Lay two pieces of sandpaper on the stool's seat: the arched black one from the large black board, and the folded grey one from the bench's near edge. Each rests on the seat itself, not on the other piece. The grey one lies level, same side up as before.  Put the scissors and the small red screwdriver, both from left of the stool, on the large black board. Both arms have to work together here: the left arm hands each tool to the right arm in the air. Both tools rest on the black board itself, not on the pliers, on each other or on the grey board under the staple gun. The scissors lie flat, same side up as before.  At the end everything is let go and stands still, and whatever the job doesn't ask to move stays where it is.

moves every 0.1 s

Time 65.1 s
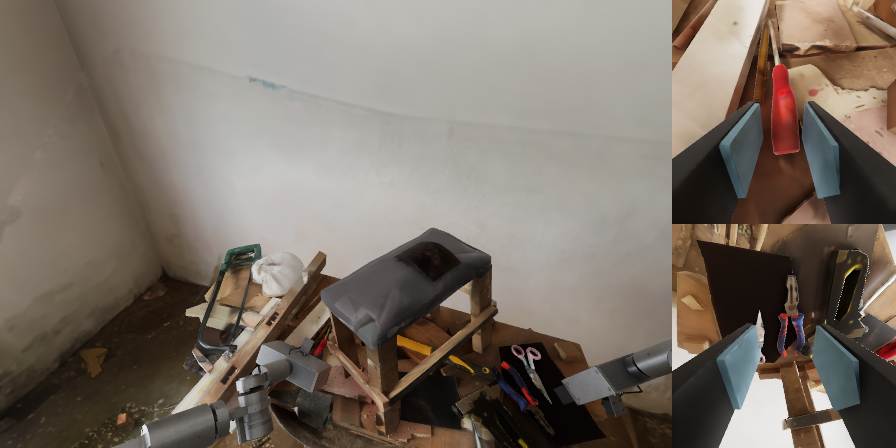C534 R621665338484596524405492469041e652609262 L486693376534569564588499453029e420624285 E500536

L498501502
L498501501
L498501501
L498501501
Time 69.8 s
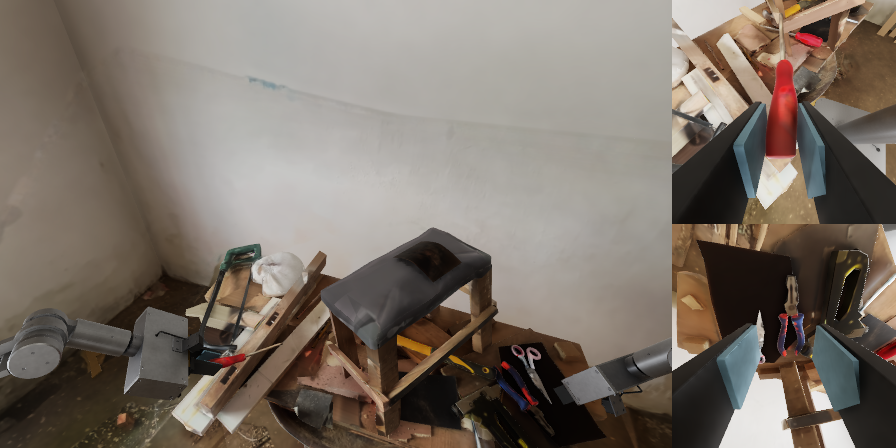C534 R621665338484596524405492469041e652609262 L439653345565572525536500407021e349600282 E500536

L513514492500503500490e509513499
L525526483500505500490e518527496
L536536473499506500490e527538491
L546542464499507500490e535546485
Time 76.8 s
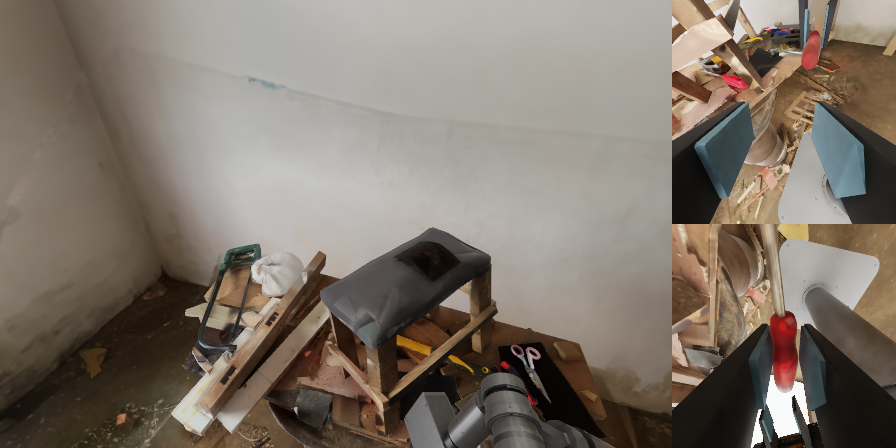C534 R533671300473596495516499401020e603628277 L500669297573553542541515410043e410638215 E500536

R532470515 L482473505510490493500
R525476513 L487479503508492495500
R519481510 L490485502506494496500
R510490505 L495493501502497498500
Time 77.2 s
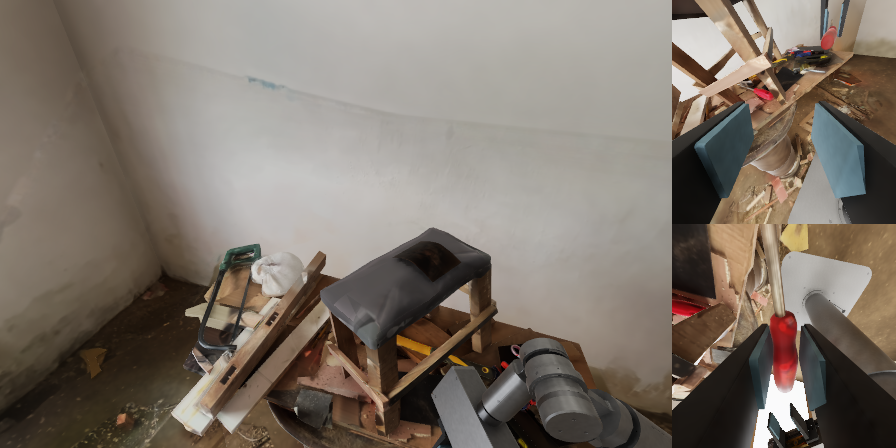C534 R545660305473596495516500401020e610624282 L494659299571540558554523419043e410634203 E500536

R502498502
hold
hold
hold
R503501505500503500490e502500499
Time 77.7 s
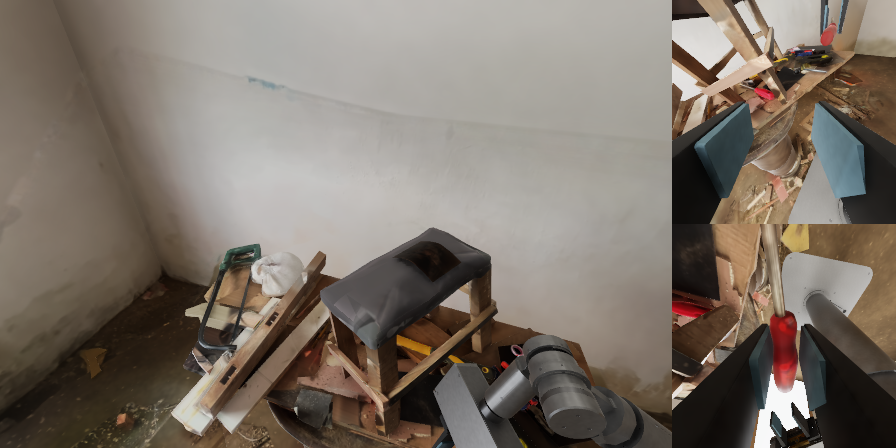C534 R545660306473596496515500401020e611623282 L493659299570541559554523419043e410633202 E500536

R510506520499513500490e507499498
R522512539497525501490e514498497
R539517556496536501490e520497496
R557522566497544500490e523496495
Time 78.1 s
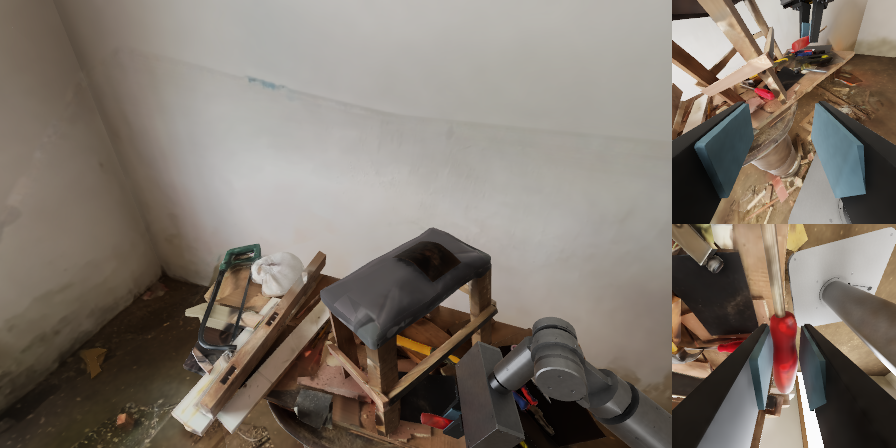C534 R557666325472596504472496404020e617622281 L493659299570541559554523419043e410633202 E500536

R574524568498547500490e525496493
R591525564498549501490e526495492
R602524555499549501490e526494491
R608523541500546500490e524494491
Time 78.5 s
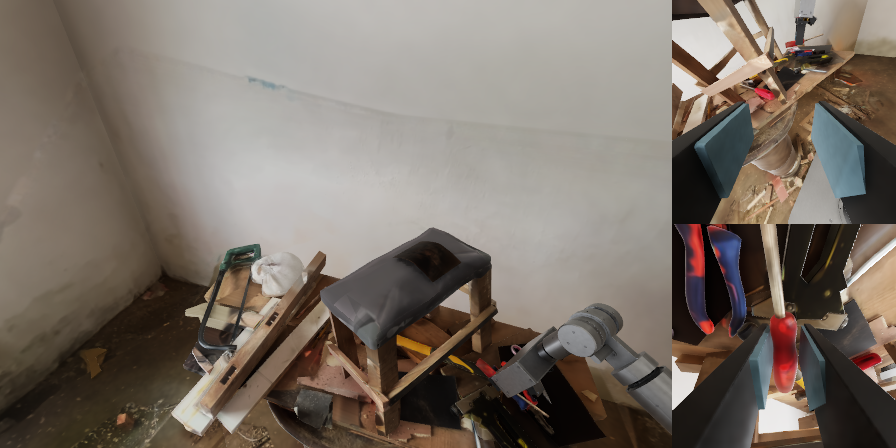C534 R598677352480596521414494449019e628620277 L493659299570541559554523419043e410633202 E500536

R607521527500542499490e522494491
R591516513500535499490e517494493
R571512505501526500490e513496494
R540507500500514500490e508498496
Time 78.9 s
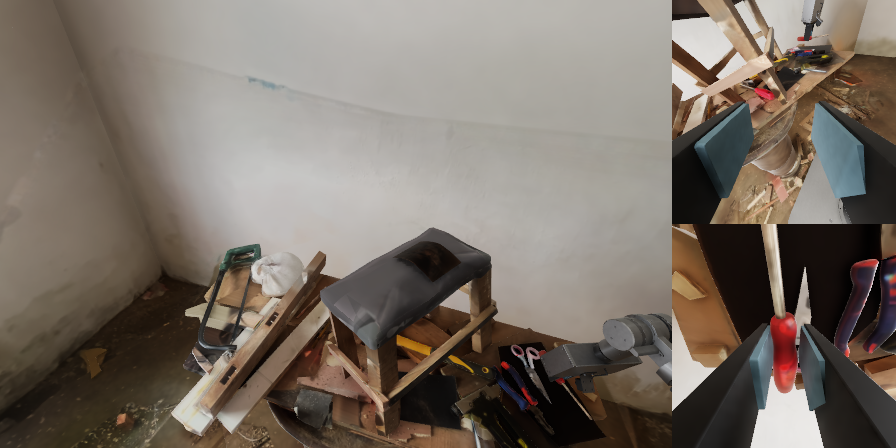C534 R633683358493596528400495493019e634618274 L493659299570540559554523419043e410633202 E500536

R515502499500505500490e503499499
R502500500
hold
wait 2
R502509500e498501500
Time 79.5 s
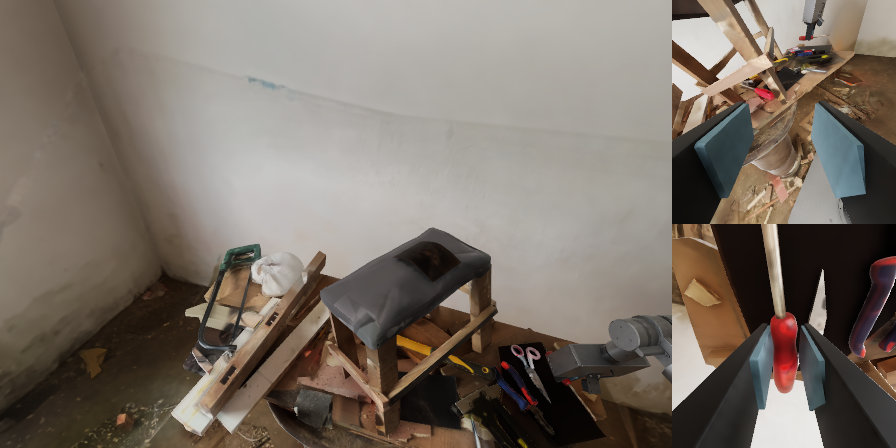C534 R635684358494596529400495496019e635618274 L493659299570541559554523419043e410633202 E500536

R505526499e495503500
R505529497e495504500
R502514498e497502500
R500502499
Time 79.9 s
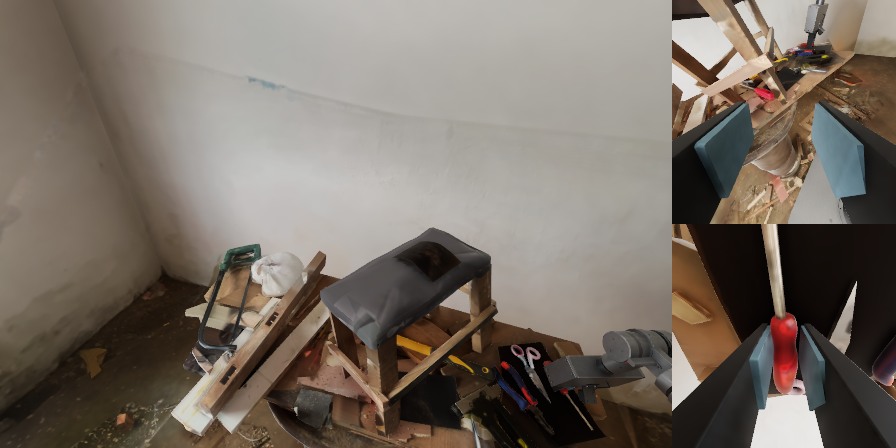C534 R637692357494596529400495496019e633619274 L493659299570540559554523419043e410633202 E500536

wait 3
R500501500
R500503500
R500503500
R500502499
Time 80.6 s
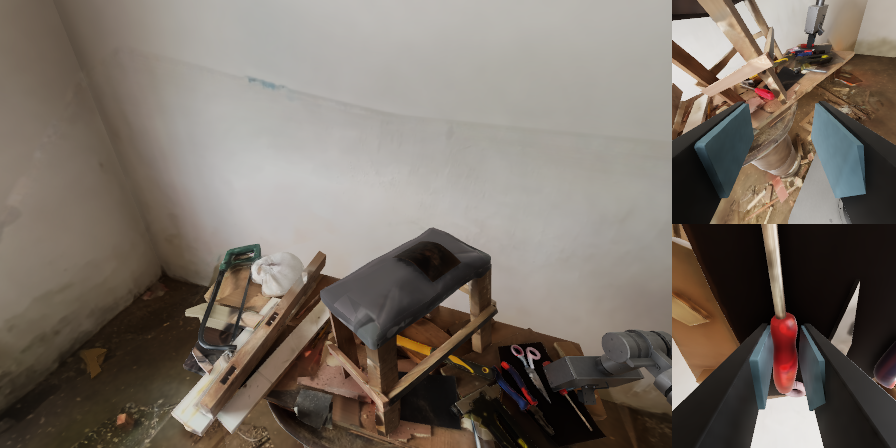C534 R637693357494596529400495496019e633619274 L493659299570540559554523419043e410633202 E500536

R500502499
R500503500
R500503500
R500500500
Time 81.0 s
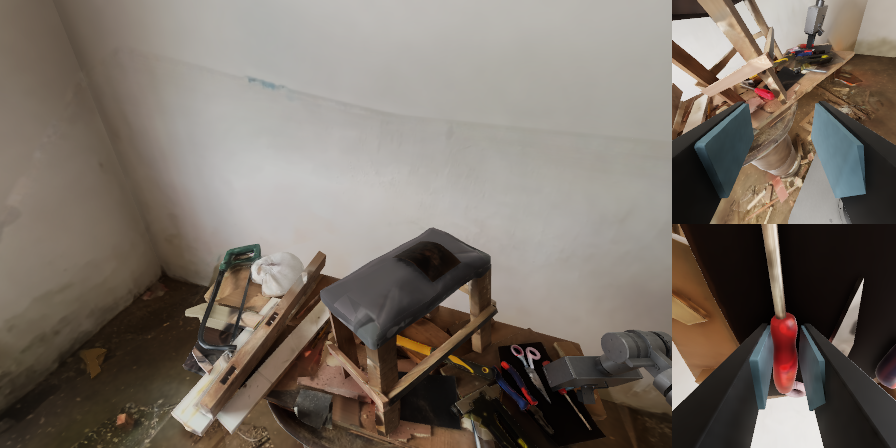C534 R637693357494595529400495496019e633620274 L493659299570540559554523419043e410633202 E500536

R500500500
hold
hold
R500500500500500500514
R500500500500500500511
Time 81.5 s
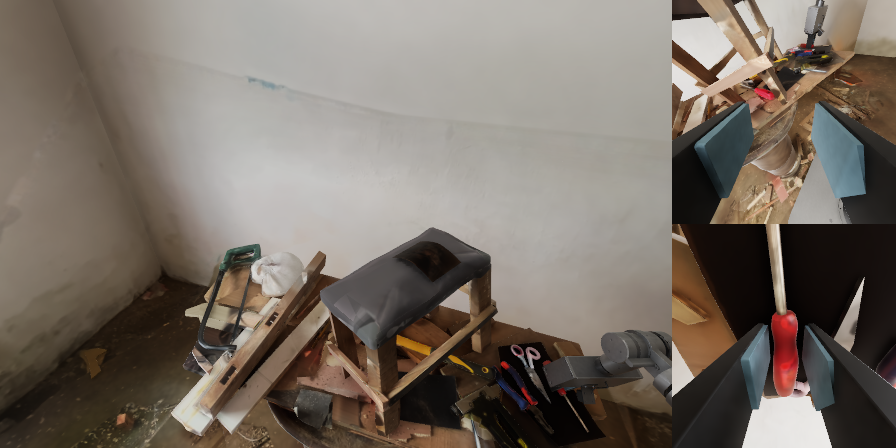C534 R637693358494595529400495496025e633620274 L493659299570541559554523419043e410633202 E500536

hold
hold
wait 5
R500488500
R500477500
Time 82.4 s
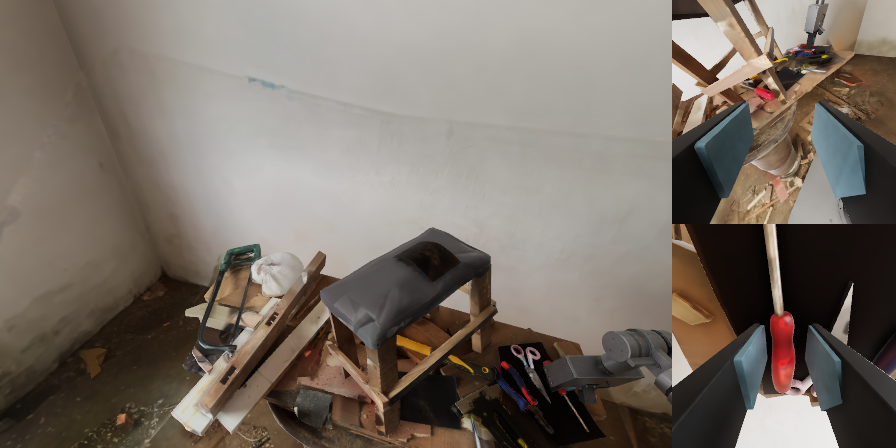C534 R636691357494596528400495495030e634619273 L493659299570541559554523419043e410633202 E500536

R504469490
R507465479
R509467473
R509467470
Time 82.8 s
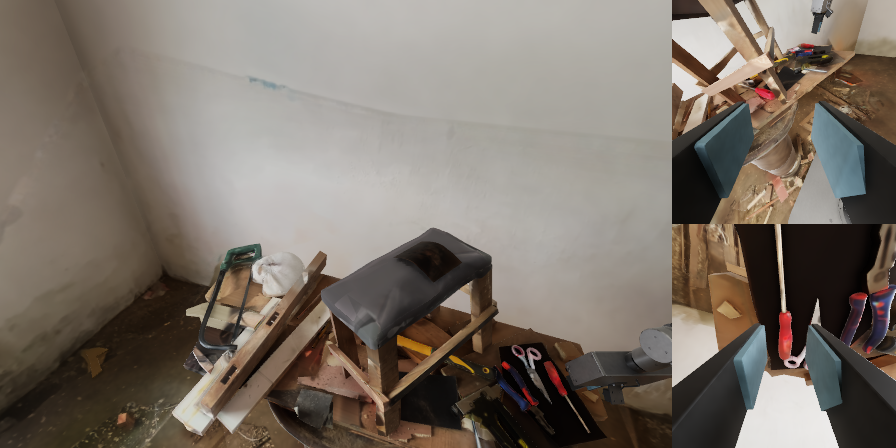C534 R639676348494596529400495495030e641618266 L493659299570541559554523419043e410633202 E500536

R508473475
R507480481
R504489490
R501498498
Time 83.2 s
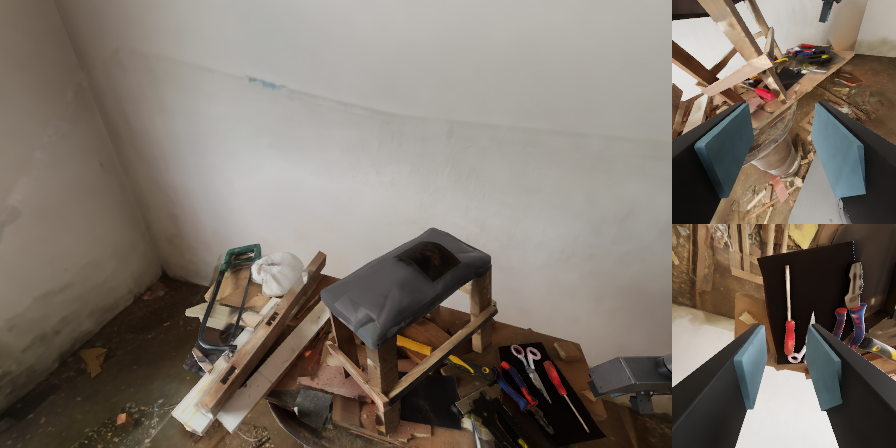C534 R641669341494596529400495496030e646617260 L493659299570541559554523419043e410633202 E500536

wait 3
L500501500e499500501
L499506500500500502500e498501502
L498512501501501506500e498502504
L498518501501501508500e498503507
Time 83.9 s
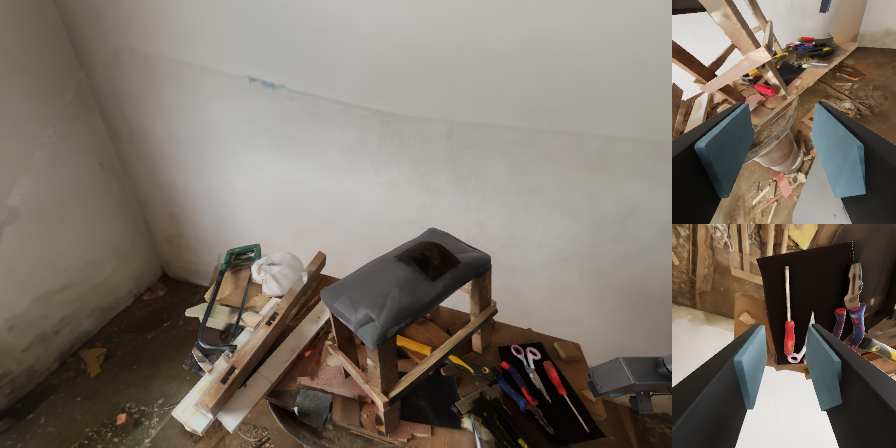C534 R641669341494596529400495496030e646617260 L493663300568544559553527419043e409634203 E500536

L496522502501500509500e497504508
L494526503501500512500e496505510
L492528505502500513500e496505513
L490528507504500514500e495505513
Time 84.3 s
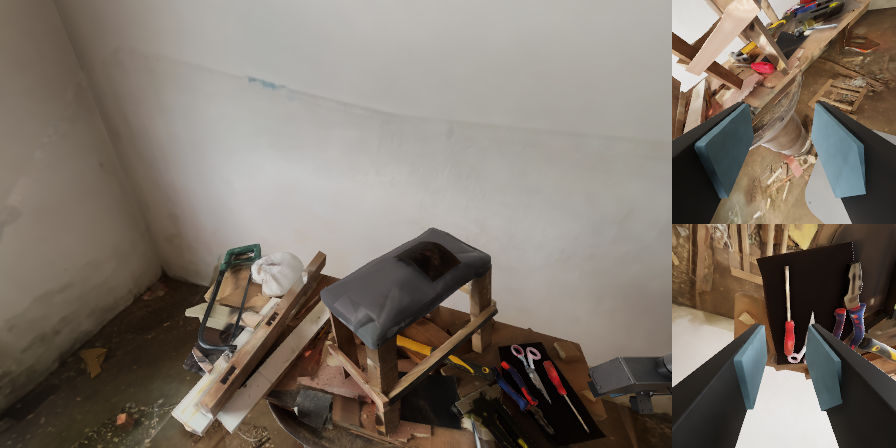C534 R641669341494596529400495496030e646617260 L489675302558554560547538420043e408636208 E500536

L488528509505500515500e494506515
L485526512507500516500e494506516
L484524513508500516500e494505517
L484520515510500516500e494505518
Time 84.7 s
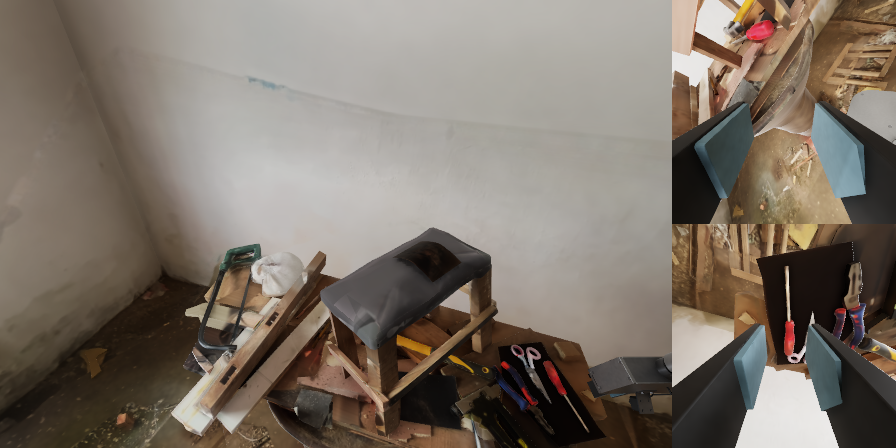C534 R641669341494596529400495496030e646617260 L483686307544560567536557426043e405638215 E500536

L485516517512500516500e494505518
L486512518513501515500e494504519
L487509518514502513500e493504519
L489507517515503512500e493503519
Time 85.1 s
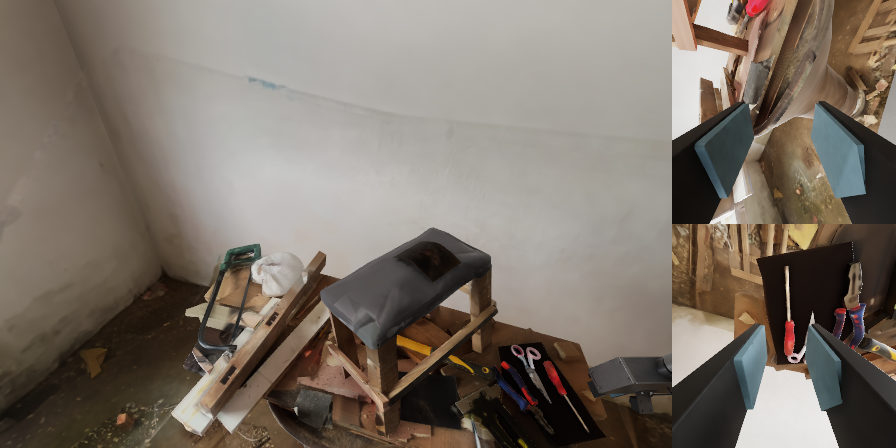C534 R641669341494596529400495496030e646617260 L477691314532553578520577439043e402640222 E500536

L492503515515503511500e494503518
L495501513514504510500e494502518
L498500511514506509500e494502518
L500500508513506507500e494501516
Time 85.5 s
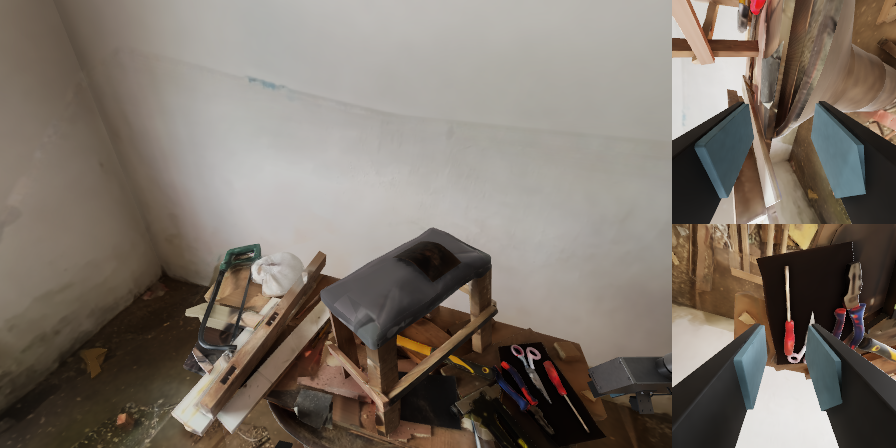C534 R641669341494596529400495496030e646617260 L475691319530542586506589455043e400641229 E500536

L501501506512506506500e495501515
L502501504510507505500e495500514
L503501502509507504500e495500512
L502502501507506504500e496500510
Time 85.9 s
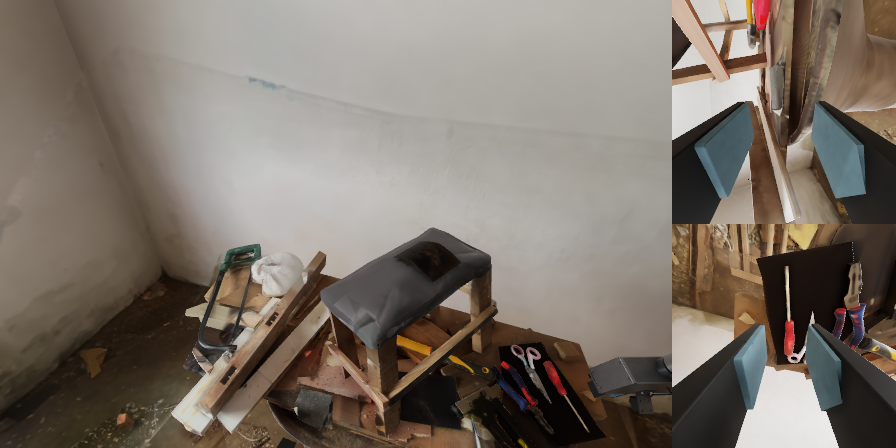C534 R641669341494596529400495496030e646617260 L476691321537529588494596471043e398641235 E500536

L502502500505505503500e497500508
L501502499504504501500e498500506
Le499500503
Le500500501
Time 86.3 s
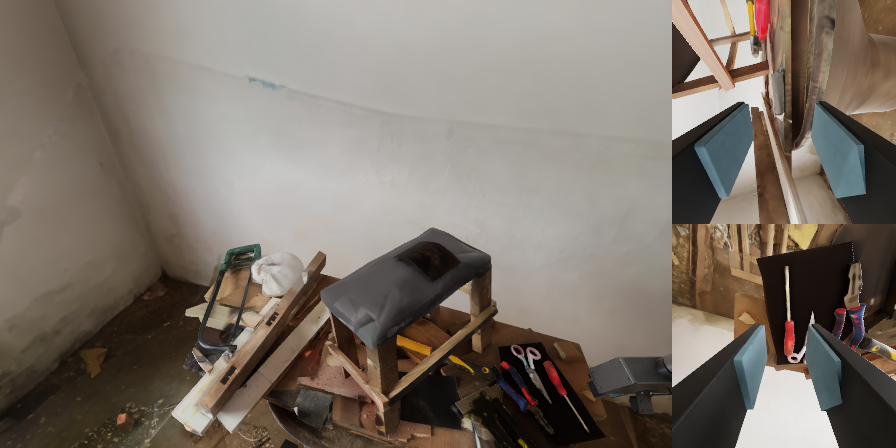C534 R641669341494596529400495496030e646617260 L477692320540525588491597476043e398641238 E500536

hold
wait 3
L503501507501500501500e505500504
L509503524e516501515
L515504541e527499526
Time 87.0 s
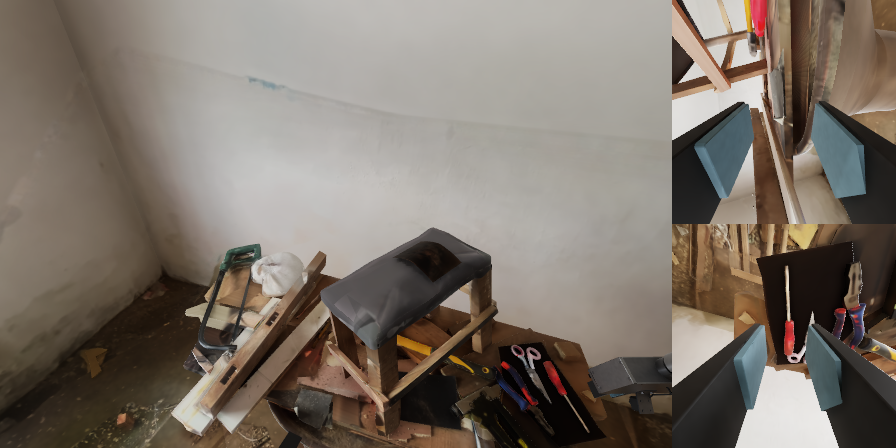C534 R641669341494596529400495496030e646617260 L479693327540525588489597477043e401641242 E500536

L520504547e534497532
L520503540e533495530
L514500526e521495520
L506499510e509498507
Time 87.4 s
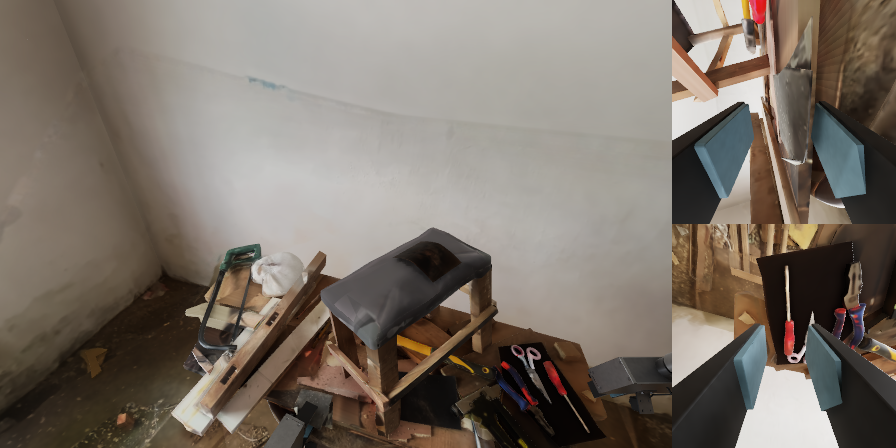C534 R641669341494596529400495496030e646617260 L486694341540524588490597478043e412640252 E500536

L501500502
hold
hold
hold
hold
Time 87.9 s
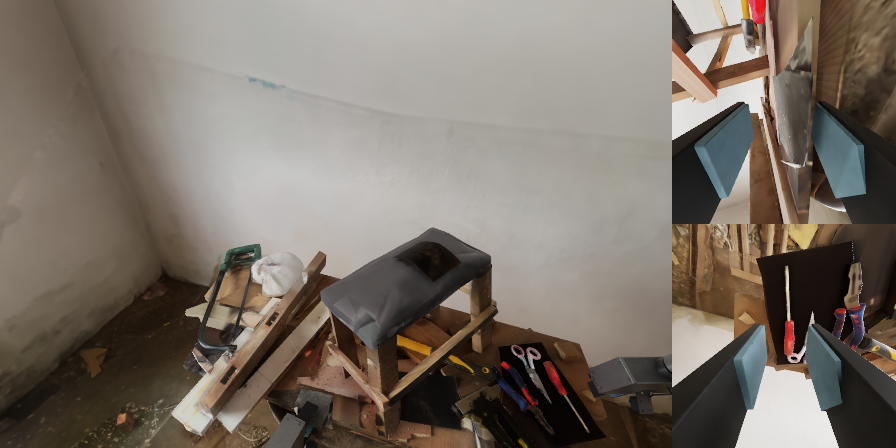C534 R641669341494596529400495496030e646617260 L486694341540525588490597478043e413640252 E500536

L500500500499500500460
L500500501499500500460
L500500500500500500472
L500499500500500500491
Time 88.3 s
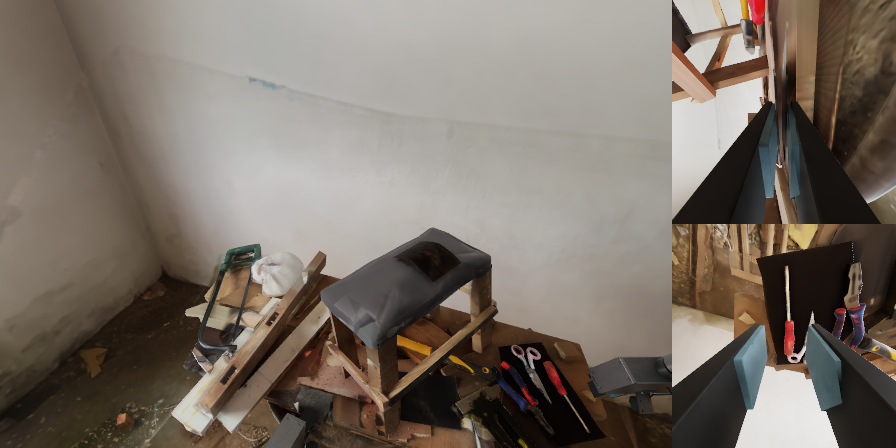C534 R641669341494596529400495496030e646617260 L486694341540525588490597477006e412640251 E500536

L500500500500500500494
L500500500500500500495
L500500500500500500495
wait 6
L494491493498500500495
L487481486497500501495
L481470480496500501495
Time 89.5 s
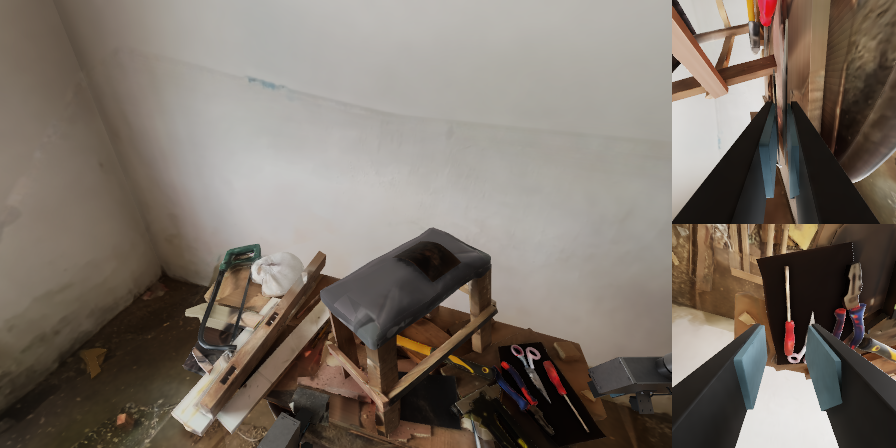C534 R641669341494596529400495496030e646617260 L483688337540528587489596474006e410640241 E500536

L477464475495500502495
L489456482495500501495
L498454491494498502495
L499449500496500501495e499500494
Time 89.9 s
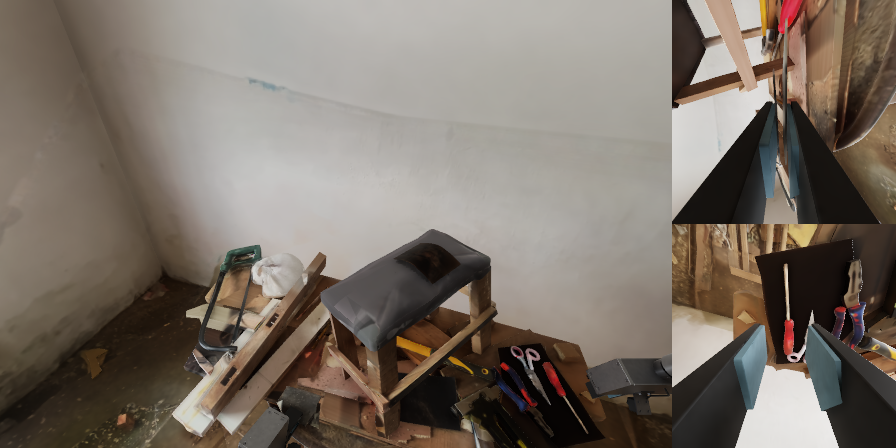C534 R641670341494596529400495496030e645618260 L478672333538534586486594469006e419637218 E500536

R500498499e502503502 L504441504496503498495e447522537
R501502501 L509448499497515500495e428525554
R500503500 L515449496499523498495e428513561
L509450501504523496495e432501560
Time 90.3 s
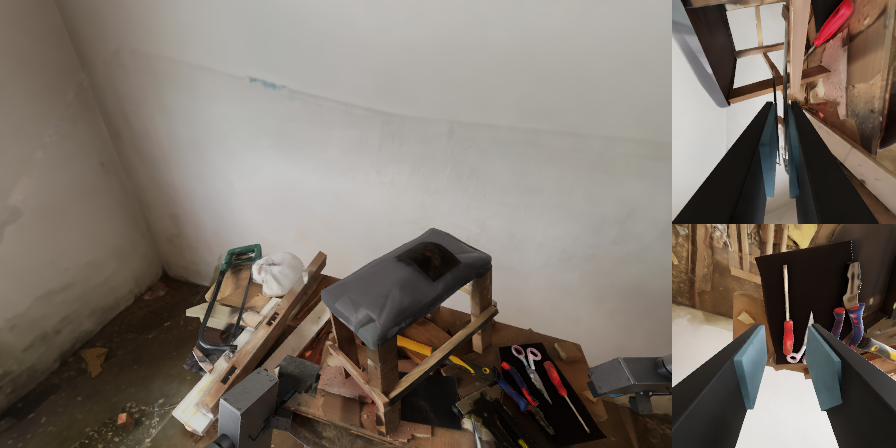C534 R641669341494596529400495496030e646617260 L479649336554531578485595472006e398641234 E500536

L498454512510517496495
L499459515508515496495
L503455516507515495495
L512455518506514497495
